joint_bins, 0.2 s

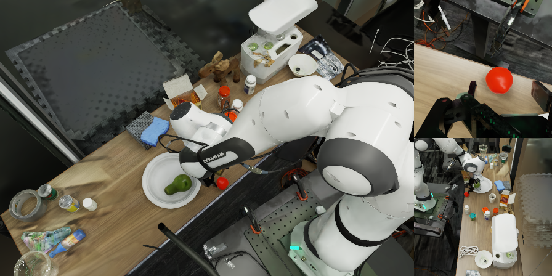R joints 16 9 10 -139 -3 123 0, 336 167 74, -37 -19 -91, -46 89 0, 71. Camera 55 379 1046, 40 -23 -89, -50 -87 -1

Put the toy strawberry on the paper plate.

128 132 128 126 127 134 129 219
